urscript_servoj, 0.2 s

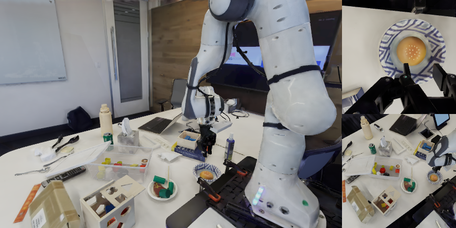R joints 29 20 -38 -156 31 160 -40, 324 -112 169, -17 -1 -98, 0 100 0, 38. Camera -98 560 650, 68 -65 -33, -68 -73 3
servoj([0.4992, 0.3544, -0.6549, -2.7147, 0.5479, 2.7940, -0.6963])
rq_move(145)

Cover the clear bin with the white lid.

servoj([0.4674, 0.3890, -0.5837, -2.6265, 0.6372, 2.8072, -0.6683])
rq_move(143)
